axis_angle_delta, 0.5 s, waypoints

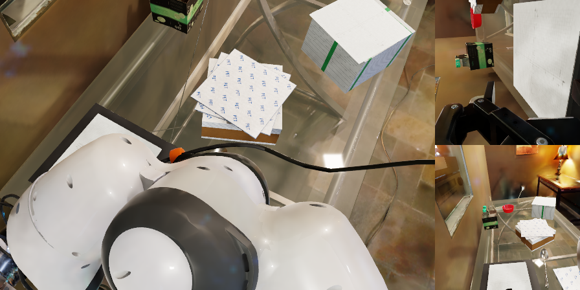R 423 437 73, 83 -46 -30, -26 16 -95, 86. Camera 151 201 801, 45 -6 -89, -3 -100 6

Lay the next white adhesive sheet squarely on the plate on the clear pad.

position: -1.7 -1.5 2.7; rotation: 0.06 -0.27 -0.96 0.4; gripper: 8.3
